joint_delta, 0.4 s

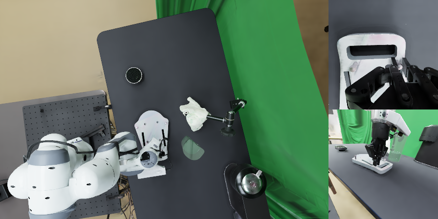R joints -9 9 1 -159 -10 161 -86, 351 -50 53, -10 -5 -99, -99 4 9, 13. Camera 474 112 1379, 1 4 -100, 99 -16 0

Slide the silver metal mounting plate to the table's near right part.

R436521468537474510367487
